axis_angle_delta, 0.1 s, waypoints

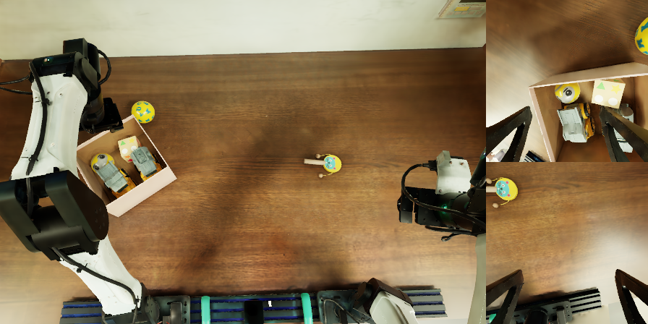R 193 -353 196, 26 -14 -96, -15 -98 10, 95. L 408 373 154, 3 34 -94, 38 -87 -31, 74. Camera 71 25 792, 36 -1 -93, -3 -100 0

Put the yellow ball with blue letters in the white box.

right position: 0.0 0.0 0.0; rotation: -0.47 0.47 -0.75 0.4
left position: 2.6 -2.2 1.0; rotation: 0.07 0.09 -0.99 9.3; gripper: 7.9
